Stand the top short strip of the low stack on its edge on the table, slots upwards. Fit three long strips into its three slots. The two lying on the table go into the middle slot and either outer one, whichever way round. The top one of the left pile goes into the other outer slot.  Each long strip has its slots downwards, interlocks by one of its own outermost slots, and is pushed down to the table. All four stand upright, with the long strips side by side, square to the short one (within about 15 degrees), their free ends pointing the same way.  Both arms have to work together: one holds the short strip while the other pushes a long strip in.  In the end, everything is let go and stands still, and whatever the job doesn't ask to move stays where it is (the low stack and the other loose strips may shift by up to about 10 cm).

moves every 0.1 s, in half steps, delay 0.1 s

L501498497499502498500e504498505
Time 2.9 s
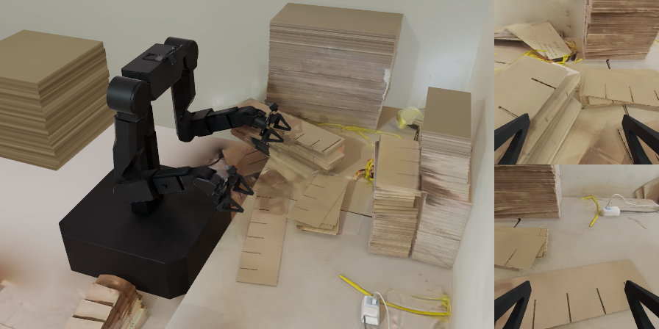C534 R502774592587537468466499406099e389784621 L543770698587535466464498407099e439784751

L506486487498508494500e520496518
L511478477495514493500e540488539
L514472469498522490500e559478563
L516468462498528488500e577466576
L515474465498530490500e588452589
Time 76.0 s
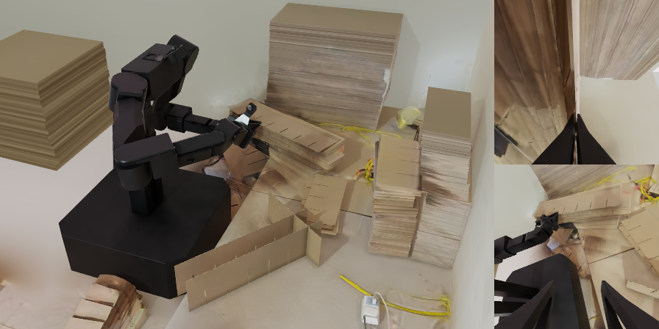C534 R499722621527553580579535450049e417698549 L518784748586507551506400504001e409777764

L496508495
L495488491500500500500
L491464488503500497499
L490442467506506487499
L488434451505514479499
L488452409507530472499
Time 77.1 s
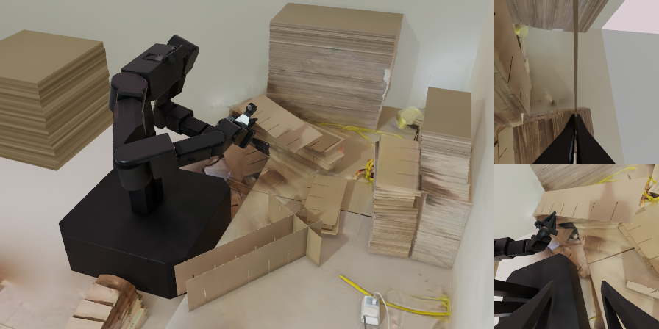C534 R499722621527553580579535450049e417698549 L513764718591463516462407498001e415777766

L493506364515548467499e593514493
L486504362519548463499
L485504365517548466499
L482502364515548465499
L477498368516546462499
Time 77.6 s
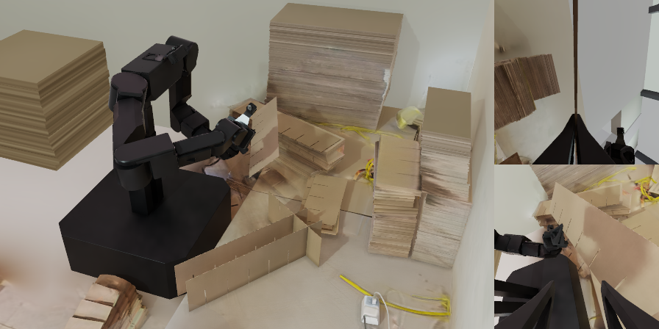C534 R499722621527553580579535450049e417698549 L509758686569432476432427510001e437781762

L476500366517546464499
L470496366517546464499
L468494365517546464499
L466490366513546465499e613480418
L466490367512546464499e613470407
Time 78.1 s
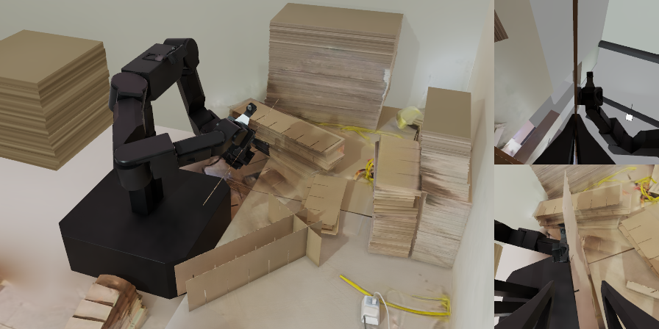C534 R499722621527553580579535450049e417698549 L501754656524419446418453534001e461780750

L475494396511534472499
L486500422509522484499
L486510456506512493499
L490518474507506502499
L491512486
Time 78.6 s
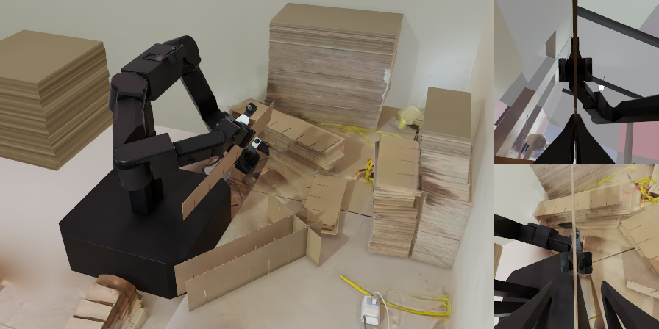C534 R499722621527553580579535450049e417698549 L498750639495421439419467549001e479774736

L492510490
L495508491
L495508491
L495506493
L495502493
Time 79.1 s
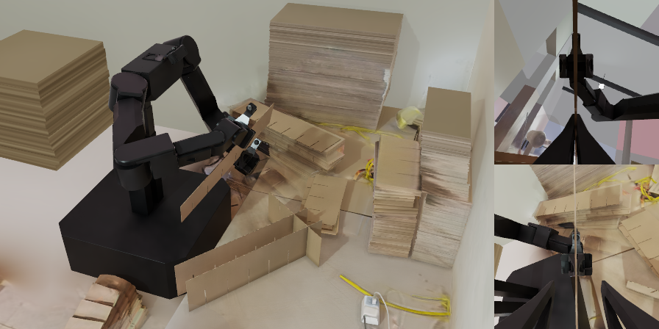C534 R499722621527553580579535450049e417698549 L497751638495421438420466550001e479774736

L498500494
L499500496
hold
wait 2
R506512517
R512524534
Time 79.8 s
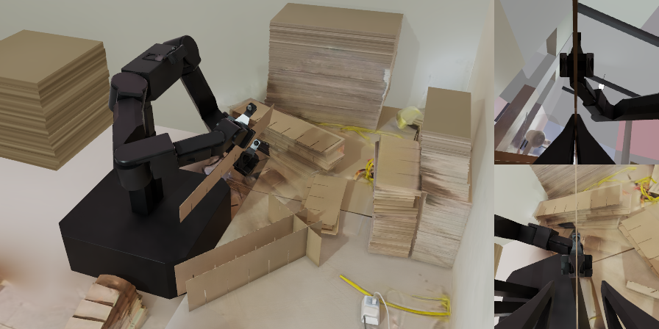C534 R500722621528553580579535450049e418699549 L496751637495421438421466550001e478774735

R513538553
R513544559
R504546545
R498538530
R500528517
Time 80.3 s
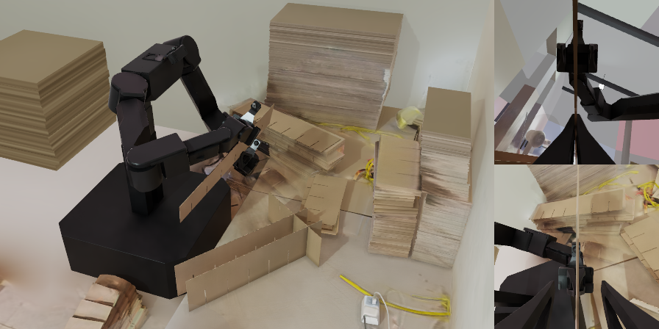C534 R504726632528552580580533450049e426701551 L496751637495421438421466550001e478774735

R500528517
R495526510499500504460
R492520503499500504460
R494516496499500504465
R493514494501500502486
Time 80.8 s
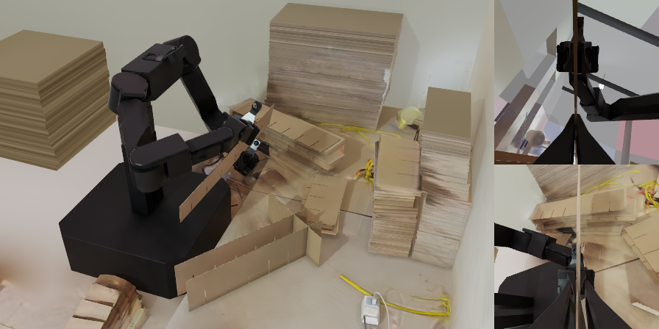C534 R504727634528553580580533450008e427702552 L496751637495421438421466550001e478774735

R495514491
R496514489
R497514492 L499502503500500500539
R497514492 L499504503500500500539
R494500477 L501518515499500498529
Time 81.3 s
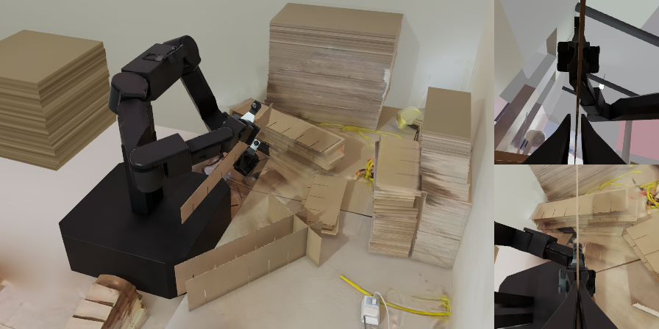C534 R504727634528552581581532451001e427702552 L496751637495421438421466550021e478774736

R488486462 L503534525500498500509
R493482441495510504499 L513548523512492498500
R502482431490514502499 L516550522521488494500
R511488436487516498499 L530548517535478491500
R518502440485518499499 L536540512545472488500
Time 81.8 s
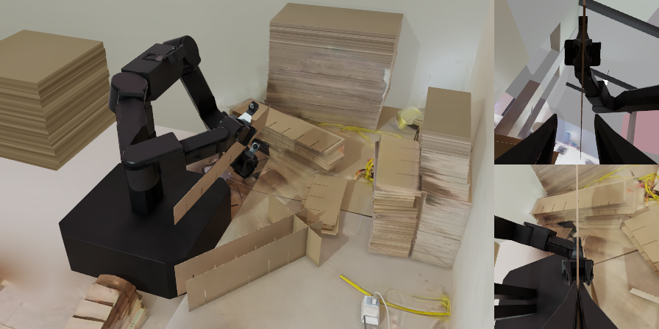C534 R501725627527556578579533449001e422700550 L497760638497428431418462543039e477775739

R519514442483518500499 L528520511546474485500
R522516443485518499499 L527508505546472485500
R520518444485518499499 L529502502543472484500
R519520442484520502499 L527502499543472484500
R517520443484518502499 L529504492547472483500
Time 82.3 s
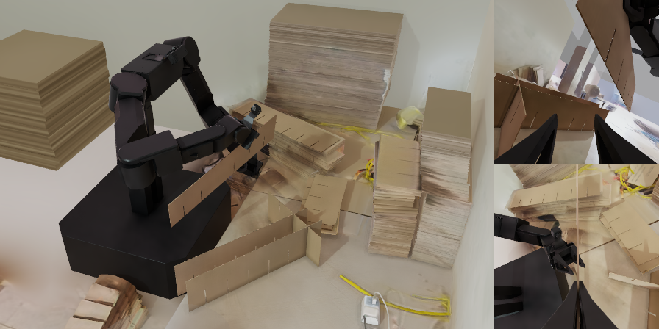C534 R505727619536565567574524437001e420697550 L506772635514470406408460499039e473775751

R517520443483518500499 L529504487546474481500e502498506
R517520443484520502499 L535502472544474482500e514498480
R515520441484518502499 L532508454549476482500
R515520443483518500499 L541500425544476482500
R515522441484520502499 L543492403541478483500
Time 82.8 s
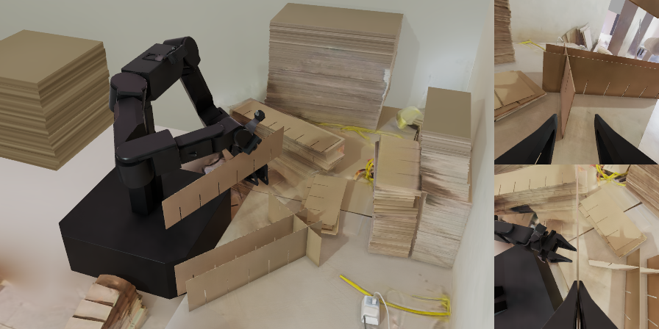C534 R509731610543573553567514427001e419696549 L517783630539516409411483458039e473776747

R513520442484518502499 L537508416530484489500
R514520444484518502499 L534534443523488494500
R514526444484518502499 L526554478518492496500
R511532449485516501499 L514560493508498499500
R508548459491512503499 L506536500504500499460
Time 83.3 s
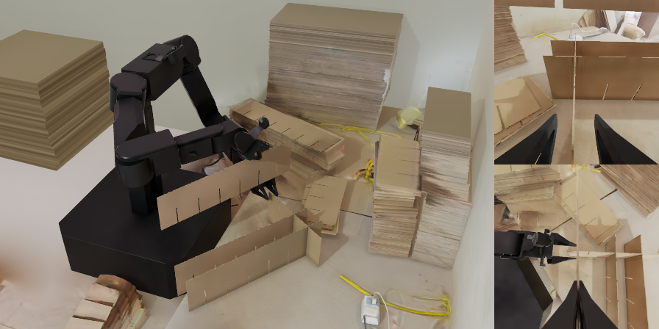C534 R512735602548580537558503419001e419696550 L525787615551530419416499446039e478774727

R503566467495510504499 L501516502504500499460
R499574475498508505499 L497500499501500497475
R491582482500504506499 L497500499
R495554481500504506499
R494532479500506506499 L496502499e506496504
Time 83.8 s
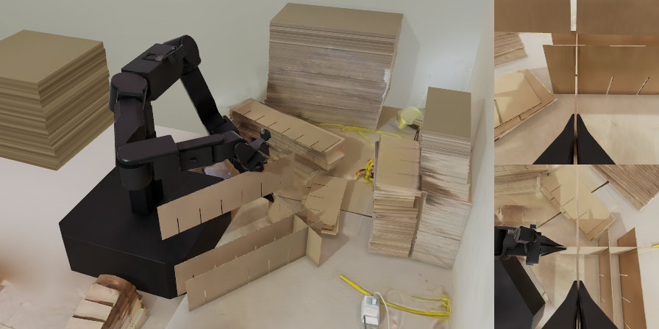C534 R514745598551580532555499417001e419698550 L526791615551532420416499446001e478774727

R498518482499506503499 Le506496504
R496516484499504504499 L496502501
R495516487 L499504504
R497516486 L499502503
R496516489
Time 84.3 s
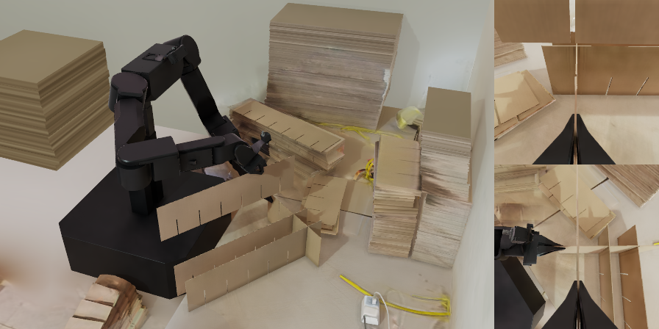C534 R514746597550581532554499416001e419699550 L525791614551531420416500446001e479774727

R495512493
R498508494
R501502496
hold
L501500504
